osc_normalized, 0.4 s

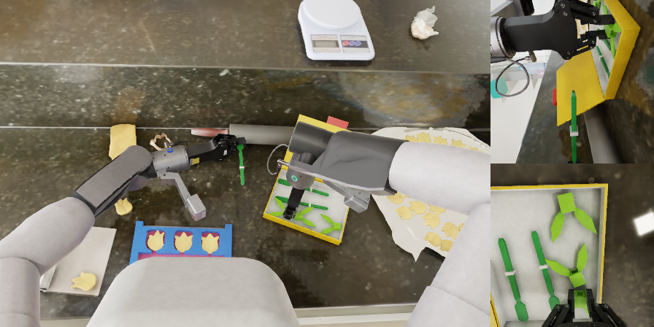R 419 -194 24, -1 0 -100, -90 43 1, 14. L 572 -86 86, 31 -95 0, 5 2 -100, 2. Camera -7 11 846, 56 -11 -82, -6 -99 9

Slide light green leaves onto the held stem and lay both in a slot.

[0.005, 0.072, 0.204, 0.002, -0.017, -0.217, 1.00, 0.000, 0.000, 0.000, 0.000, 0.000, 0.000, 1.00]
